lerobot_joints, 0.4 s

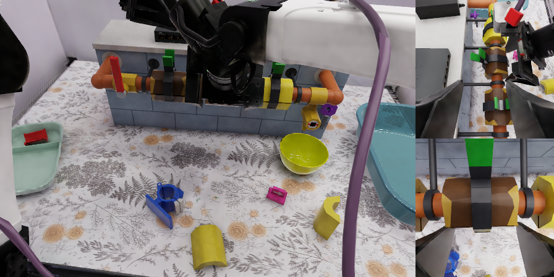R joints 52 108 98 -45 35 39, 342 10 190, 74 0 -67, 3 -100 2, 84. L joints -6 119 134 -80 72 62, 401 112 328, 3 -96 -28, -100 -4 3, 59. Camera -113 2 519, 72 5 -69, 11 -99 4
{"right_j1.pos": 52.5, "right_j2.pos": 107.8, "right_j3.pos": 97.6, "right_j4.pos": -45.4, "right_j5.pos": 35.4, "right_j6.pos": 39.4, "right_grip.pos": 91, "left_j1.pos": -6.2, "left_j2.pos": 118.7, "left_j3.pos": 133.5, "left_j4.pos": -79.8, "left_j5.pos": 71.5, "left_j6.pos": 62.3, "left_grip.pos": 64}

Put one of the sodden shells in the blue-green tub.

{"right_j1.pos": 52.4, "right_j2.pos": 108.1, "right_j3.pos": 96.3, "right_j4.pos": -43.9, "right_j5.pos": 33.7, "right_j6.pos": 38.2, "right_grip.pos": 91, "left_j1.pos": -6.2, "left_j2.pos": 118.7, "left_j3.pos": 133.5, "left_j4.pos": -79.8, "left_j5.pos": 71.5, "left_j6.pos": 62.3, "left_grip.pos": 65}
